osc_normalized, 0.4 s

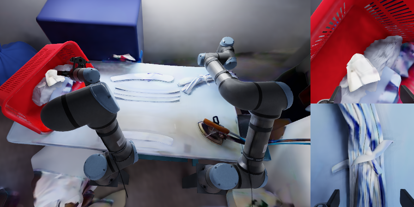R 737 -367 55, 0 0 -100, 96 27 0, 87. L 525 609 222, 36 77 -52, 41 -63 -66, 87. Camera -90 32 1072, 47 1 -88, 6 -100 2

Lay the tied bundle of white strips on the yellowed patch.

[0.000, 0.000, -0.090, 0.000, 0.000, 0.000, -1.00, 0.000, 0.000, 0.000, 0.000, 0.000, 0.000, -0.99]
